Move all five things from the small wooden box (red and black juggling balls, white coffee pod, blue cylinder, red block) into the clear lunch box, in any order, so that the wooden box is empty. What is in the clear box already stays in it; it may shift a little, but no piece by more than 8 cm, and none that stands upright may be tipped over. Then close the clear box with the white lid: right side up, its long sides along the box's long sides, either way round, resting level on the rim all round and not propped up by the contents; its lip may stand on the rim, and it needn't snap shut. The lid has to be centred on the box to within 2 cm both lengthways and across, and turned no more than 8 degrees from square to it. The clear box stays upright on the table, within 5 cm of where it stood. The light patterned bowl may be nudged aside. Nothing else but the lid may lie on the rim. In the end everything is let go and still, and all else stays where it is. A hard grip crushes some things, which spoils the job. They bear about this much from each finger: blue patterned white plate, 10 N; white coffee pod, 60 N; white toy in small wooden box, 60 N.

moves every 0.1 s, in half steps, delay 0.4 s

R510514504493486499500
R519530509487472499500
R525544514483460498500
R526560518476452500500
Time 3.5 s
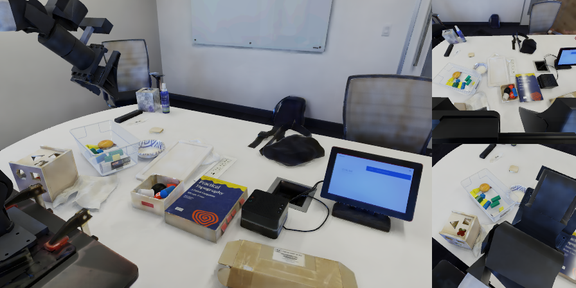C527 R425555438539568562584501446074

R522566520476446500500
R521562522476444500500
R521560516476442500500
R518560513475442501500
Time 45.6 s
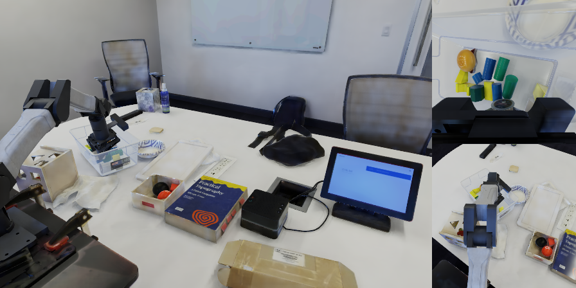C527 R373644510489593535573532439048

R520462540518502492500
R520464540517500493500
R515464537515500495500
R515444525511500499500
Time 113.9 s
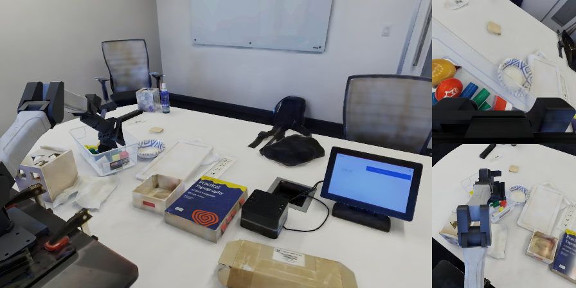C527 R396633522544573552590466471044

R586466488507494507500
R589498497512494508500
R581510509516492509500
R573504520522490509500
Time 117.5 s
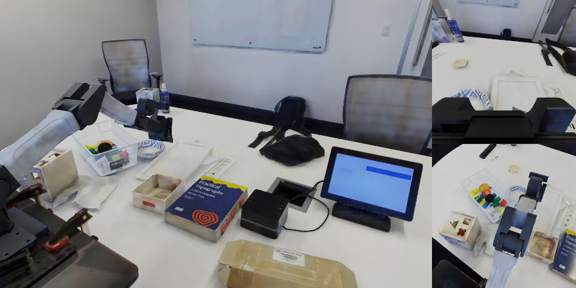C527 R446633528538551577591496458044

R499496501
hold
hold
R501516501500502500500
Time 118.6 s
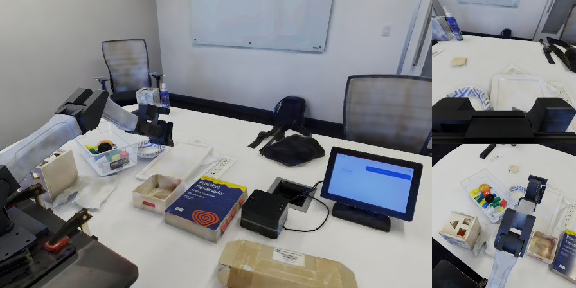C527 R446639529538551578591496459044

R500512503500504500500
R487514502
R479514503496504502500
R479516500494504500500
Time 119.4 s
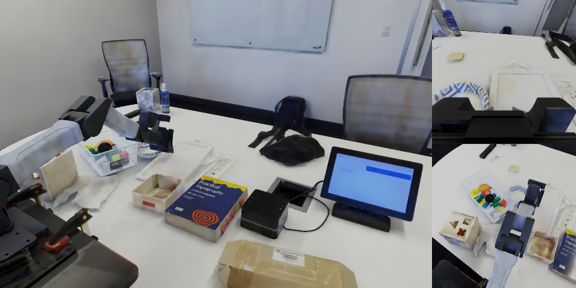C527 R445645529537551577591498458044

R485522489490506499500
R491524486487508499500
R492528485490508499500
R495532485490506499500
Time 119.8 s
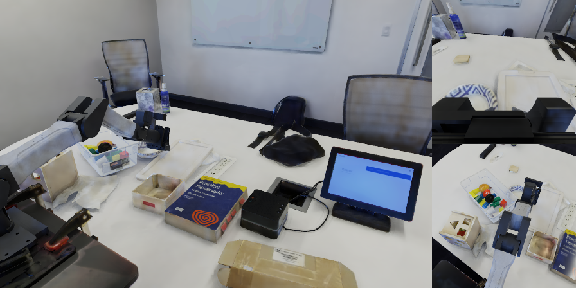C527 R441644532536549579591499460044

R496534486490506499500
R501534487491506498500
R499532489493506499500
R501526490494506497500
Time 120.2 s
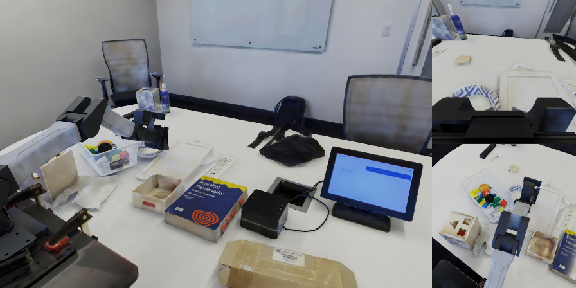C527 R440644533536549579591499459044

R502520491494506497500
R501514493494506497500
R501510493496506496500
R502510491494506497500
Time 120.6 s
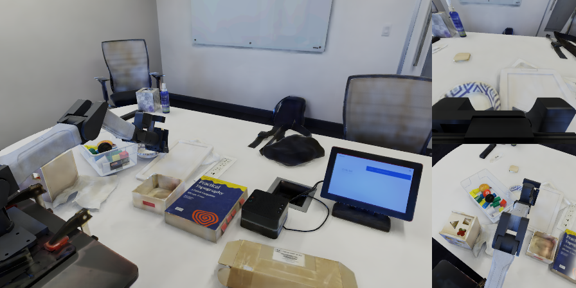C527 R439648532536550579591499459044

R501512490494506497500
R501512490494506497500
R500512492494506497500
R498512493496504499500
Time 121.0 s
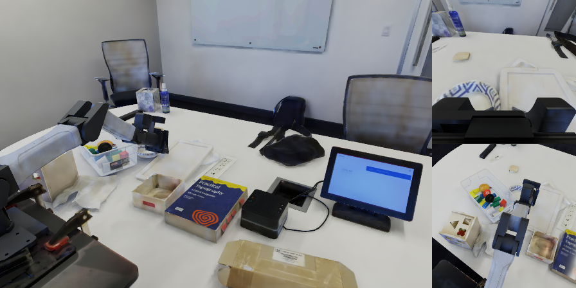C527 R440648532536550579591499459044

R498510493
R498508493
R500508494
R500508494
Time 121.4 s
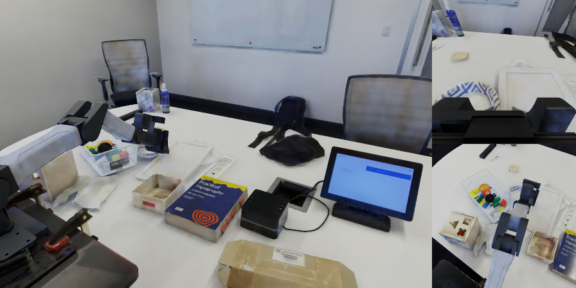C527 R440648532538550578590497457044

R500508494
R500508494
R500508494
R500506494
R500508494
R500508494
R500508494
R498506496
R506460503500500500500
R513412509504500498500
R520402507
R525392509506498497500
R524384519511494497500
R524376524512492495500
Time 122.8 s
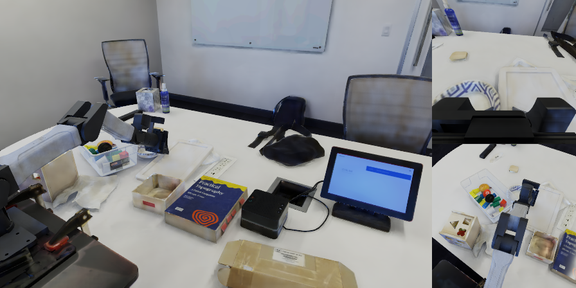C527 R440649532539550577590497457044

R532372524515494495500
R534372522517494493500
R542382519518500492500
R550392516521508492500
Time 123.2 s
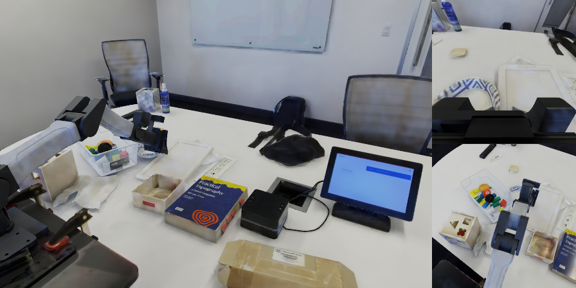C527 R439647529538555574590496457044

R543428515518508492500
R533454514515506495500
R528466517515504495500
R523478516515504495500
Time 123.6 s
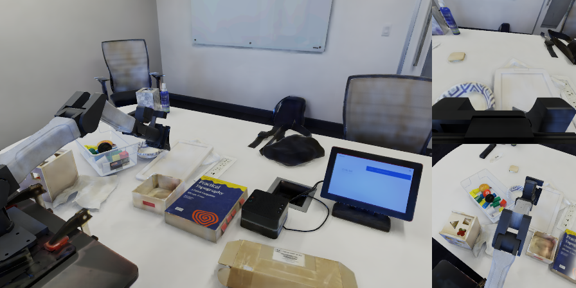C527 R443642528539555574589496455044

R522486514512502495500
R522490517512502495500
R521492519514502494500
R522484523517502493500
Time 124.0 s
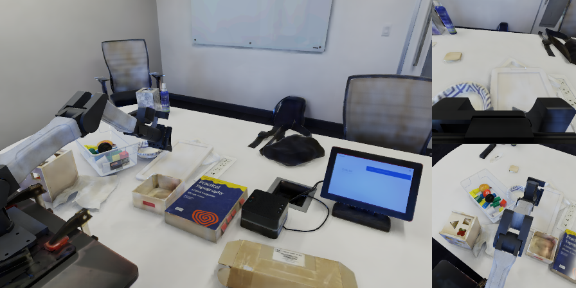C527 R444643527540555573589496454044

R526472528518502492500
R521476527514502494500
R517480523512500495500
R511486518510500495500
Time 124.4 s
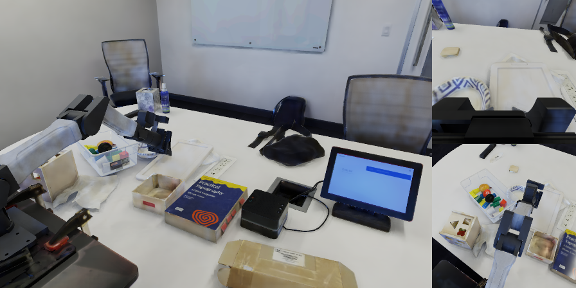C527 R444648526540556572589496454044

R506490514508500497500
R508488515508500497500
R509488514508500497500
R509488514508500497500
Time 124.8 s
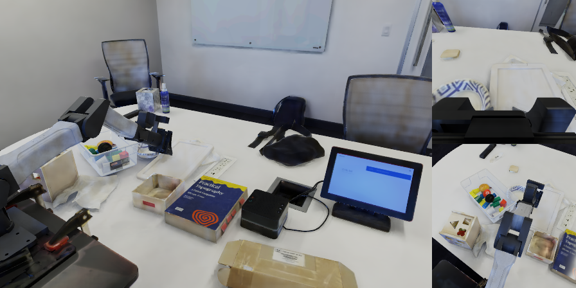C527 R444648527541555573589496454044

R509488514507500495500
R509488514508500497500
R511488512508500497500
R509488511507500495500
R506488511506500497500
R506490508
R505490507
R504490504
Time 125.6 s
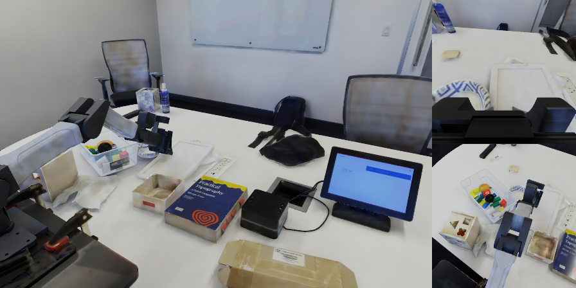C527 R445648528541554574588497453044

R503490503
R503490503
R503490503
R503492503
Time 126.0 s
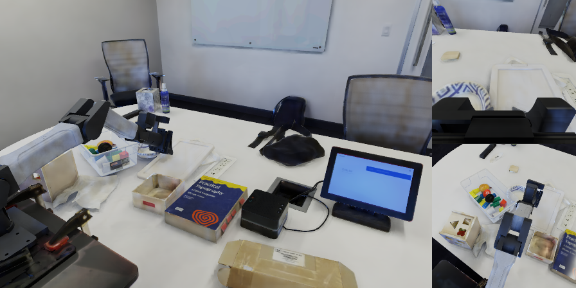C527 R445648529541552575588497453044

R503492503
R503492503
R503494503
R501494501
R501494501
R501494501
R501494501
R501496501
R501494501
R501496501
R501496501
R501496501
R501496501
R501496501
R501496501
R501496501
R483492507500496500500
R467486513500494500500
R460488515500492500500
R460488515500494500500
R454488518500492500500
R450488520500492500500
R453488517500492500500
R461488513500494500500
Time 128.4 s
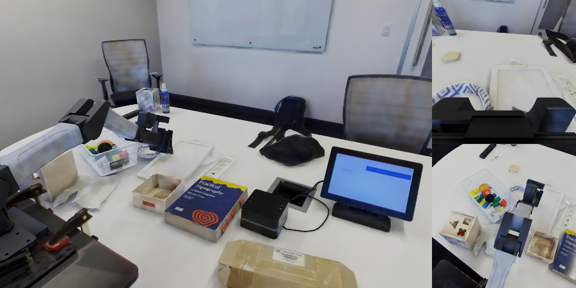C527 R445647529541552575589497454044

R472488510
R481488507
R485498505
R485506502499498501500
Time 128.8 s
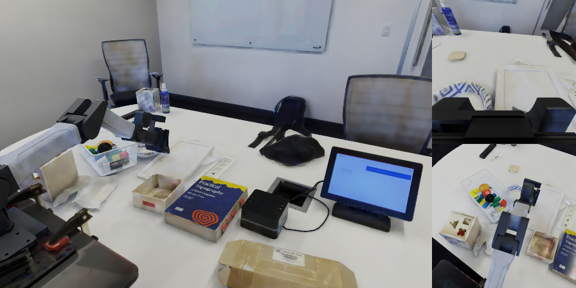C527 R441647531539552576590496456044

R485510502
R487514502497500503500
R489520501
R487526496
R489542488492502503500
R494550486492502503500
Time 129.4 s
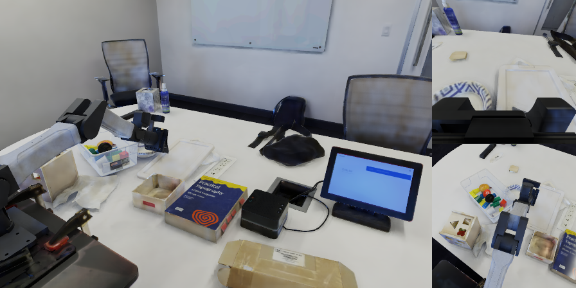C527 R440647531539551576590496456044

R495548488494502503500
R494544486493502505500
R487540488493500505500
R485536489493500505500
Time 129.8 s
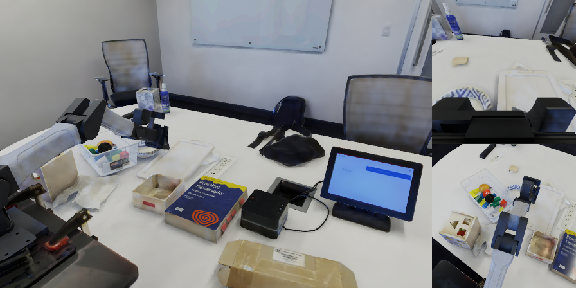C527 R441644534540549578590497456044

R485536489493500505500
R485536489493500505500
R485538489493500505500
R487536488493500505500
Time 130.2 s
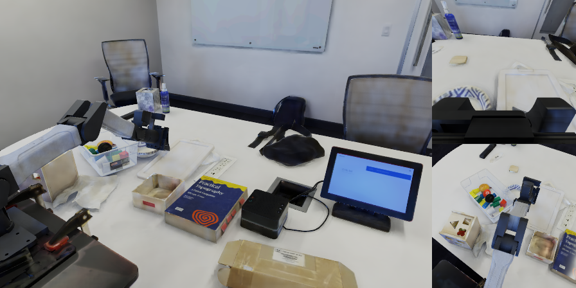C527 R441645534540549578590497456044

R491528489494500503500
R495516493
R498506496
R498506496
R498506496
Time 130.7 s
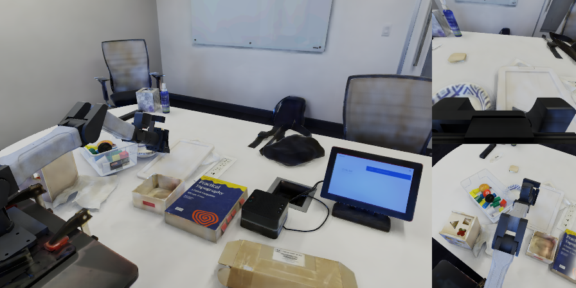C527 R441648533540550577589496456044

R496506496
R498506496
R498506496
R498506496
R498506496
R498506496
R498506496
R498506496497500500460
R498506496497500500460
R498506496499500501471
R498506496499500501481
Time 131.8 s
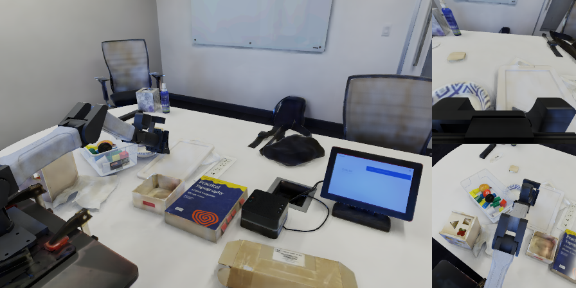C527 R441649532540550576589497455044

R497506497499500501481
R497506497499500501482
R497504497
R498506496
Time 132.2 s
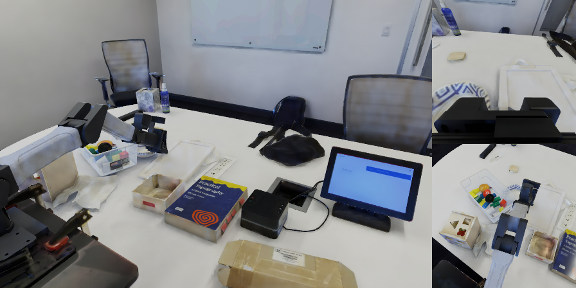C527 R441649532540550576589497455019

R498504496
R498504496
R497504497
R497504497
R497504497
R498504496
R498504496
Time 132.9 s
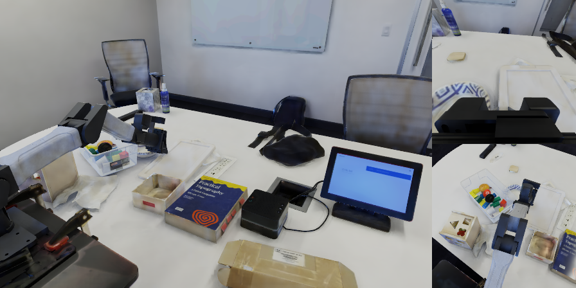C527 R441649532540550577589497455019

R498504496
R498504496
R497504497
R497504497
R503458508507498495490
R510410522517498491490
R521394519515496489490
R534376522515496489490
R537352528517494491490
R534352536518494489490
R536358543522494488490
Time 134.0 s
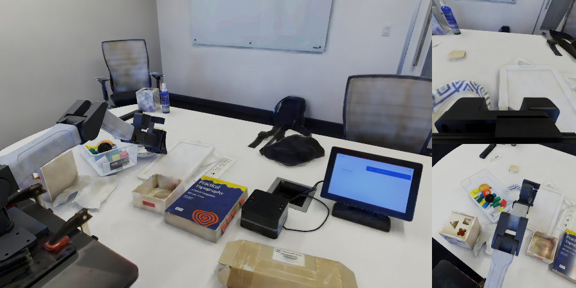C527 R440649530540552576589496455019

R532370548526494486490
R534348549526492486490
R531348552528494484490
R533348554529494483490
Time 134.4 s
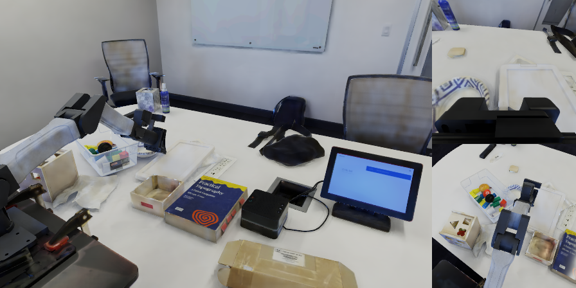C527 R440646527538557573589496455019

R533354556532494483490
R533362556532494483490
R531366555532494483490
R531364558532494483490
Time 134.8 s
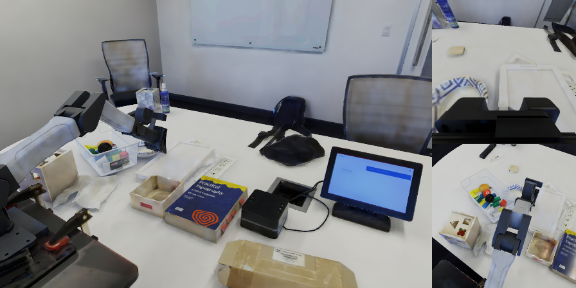C527 R440645526537559571590497456019

R530370557532494483490
R524348545529496486490
R513338533523498489490
R493342520517496493490
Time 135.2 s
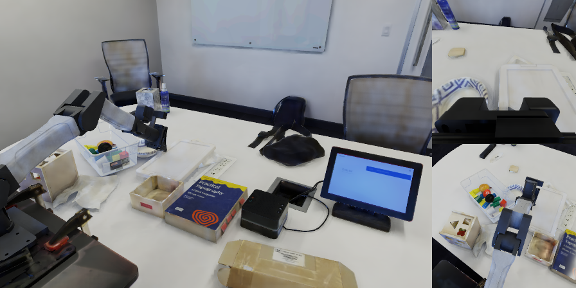C527 R441642526537559572590497456019

R473366503506496497490
R443426486493486502490
R418482475483476507490
R397536471478466507490
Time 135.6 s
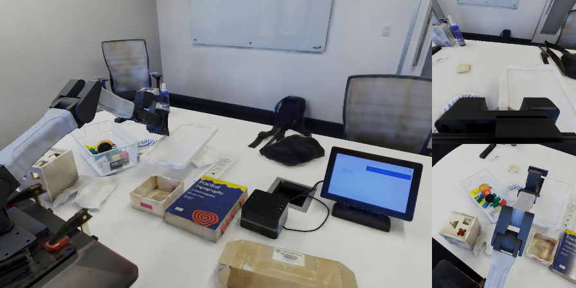C527 R445621532539549578590496458019

R376560480478456507490
R397560488482464505490
R398546494486462504490
R401530494492460503490
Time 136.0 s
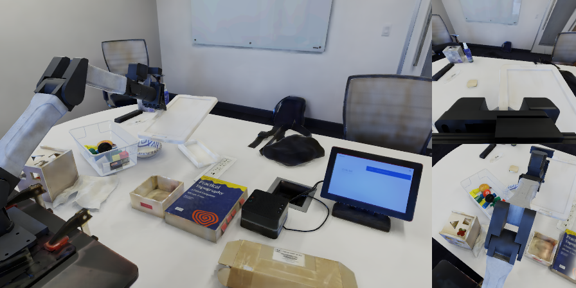C527 R442597531536543583592496461019

R420518493493468502490
R412510496496462502490
R399506498497458500490
R409512496496462502490
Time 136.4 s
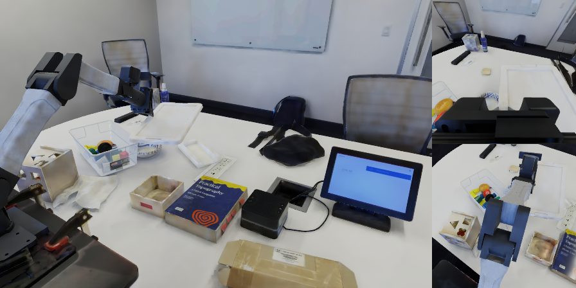C527 R428603529520551584598496479019

R399512495496458502490
R393512493496454502490
R409516491494460500490
R402518490494458500490
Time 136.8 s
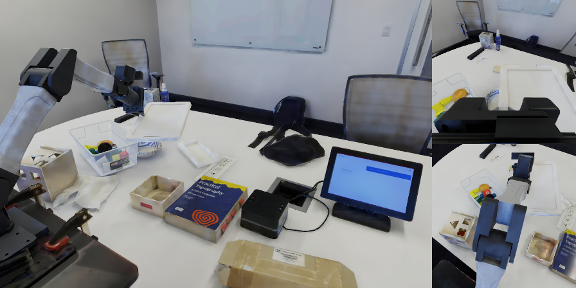C527 R419602528506552585600496496019

R395520489497454500490
R410522486496460502490
R401520484497456500490
R396518484497454500490
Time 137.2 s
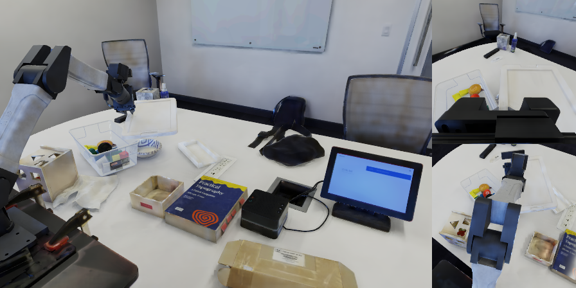C527 R407600528489552585599496515019

R410518486497460500490
R401520484497456500490
R399520484497454500490
R410518489499460501490
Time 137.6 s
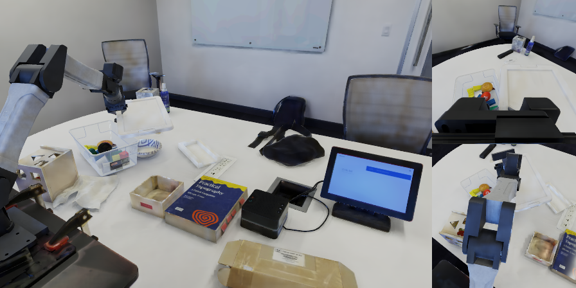C527 R396600527473551582594496533019

R427532491496470502490
R443544494494480500490
R456560492492488500490
R463568491490490502490
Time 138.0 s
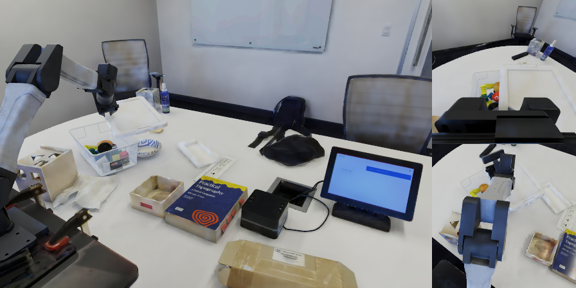C527 R384601524458552574586496551019

R464574492487492502490
R467580489487492502490
R467584489486494504490
R468590487485494502490
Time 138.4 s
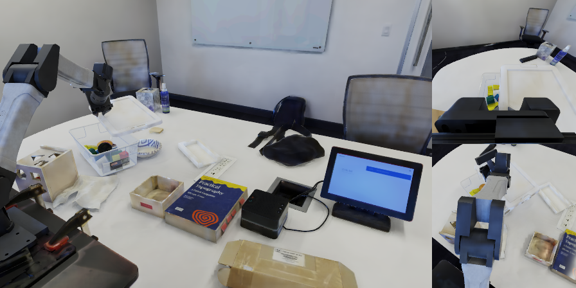C527 R378601524451552570581495559019

R467594486485494502490
R465600485482494502490
R468600485482494502490
R471600485483494504490
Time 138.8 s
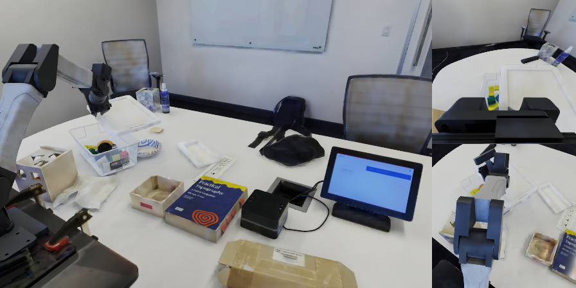C527 R377601524450552570580495560019

R475594486485496502490
R477588487485496502490
R477588487485496502490
R477588487485496502490
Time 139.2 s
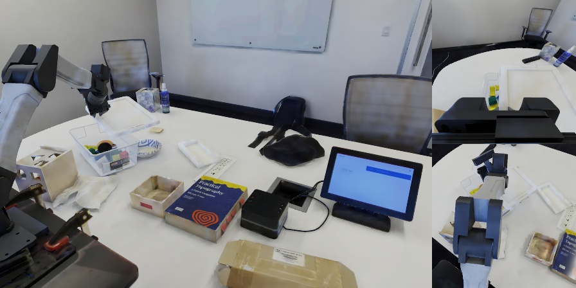C527 R376602523450552569579496561019

R478580488487496502490
R484558491490498502490
R493528496
R501504501
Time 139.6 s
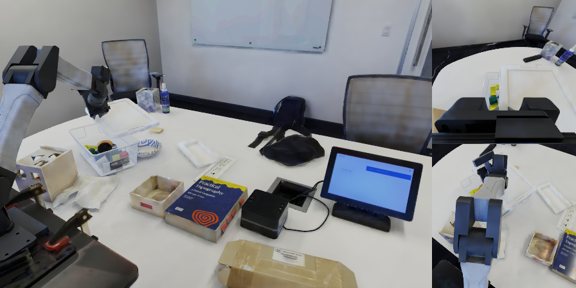C527 R375604523449553568579497561019

R504494504
R504496504
R504494504
R504496504
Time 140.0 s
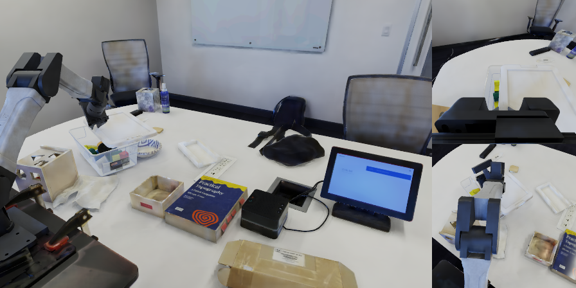C527 R372614521448557563578501563019

R504496501
R503498500
hold
hold
R500496500
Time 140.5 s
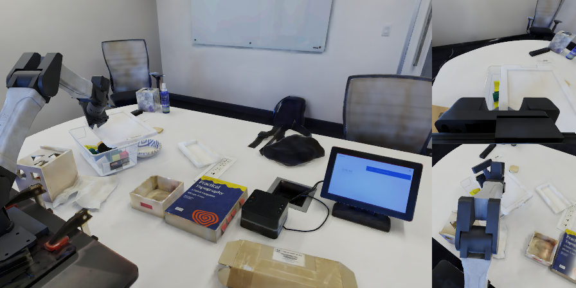C527 R372613521448556564578501563019

R501496501
R482492502501504499490
R463488502500508497490
R445494499500508497490
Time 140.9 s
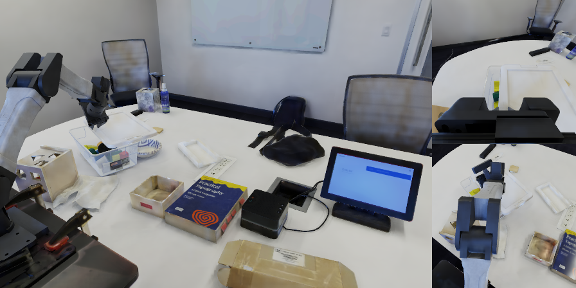C527 R372614521448556564578501563019

R426492501503508494490
R429492504504506493490
R445490507504508493490
R478480515507508493490
R495492514505510494490
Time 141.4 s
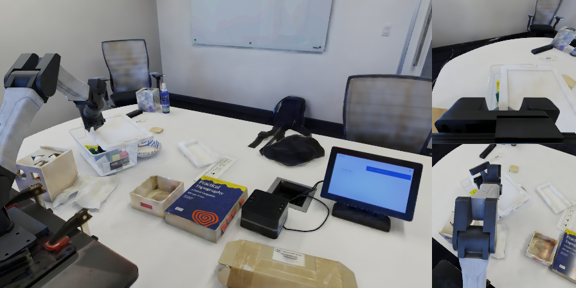C527 R366617520448558563578504562019

R501506511503510494490
R500508508501510493490
R505516507501508493490
R500522503501506493490
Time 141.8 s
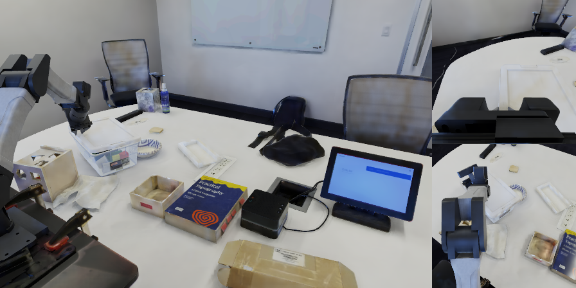C527 R355619518447559561577504564019

R499528501500504494490
R497534500500502494490
R497536500500502494490
R499540499497502494490
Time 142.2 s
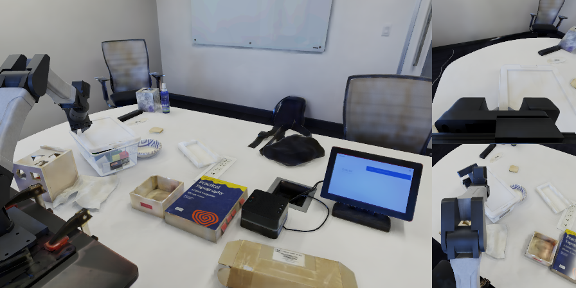C527 R355618519448558563579502562019

R496542496497500494490
R493540496500496494490
R494532497500496494490
R494524497500496494490
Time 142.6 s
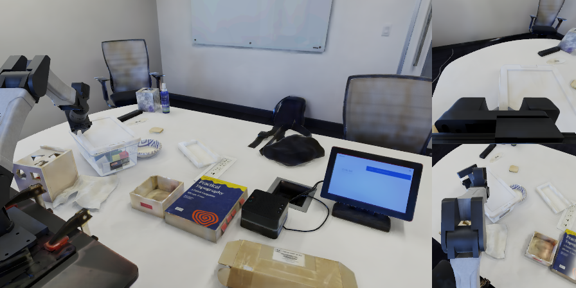C527 R355620520448557564578502562019

R493522496
R494522497
R494522497
R494522497
